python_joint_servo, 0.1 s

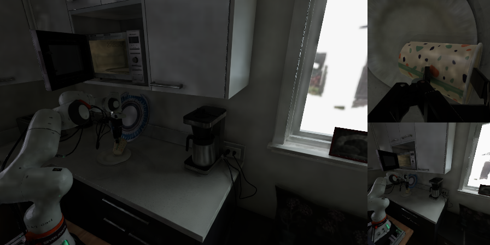R joints 37 49 -20 -62 13 97 77, 647 285 84, -18 -12 -98, 84 50 -21, 57. Camera -235 -739 710, 82 45 -36, 47 -88 -2
arm.servo_j([0.643, 0.860, -0.358, -1.083, 0.222, 1.694, 1.341])
arm.gripper.move(0.057)

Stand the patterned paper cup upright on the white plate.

arm.servo_j([0.644, 0.848, -0.356, -1.100, 0.223, 1.699, 1.340])
arm.gripper.move(0.056)
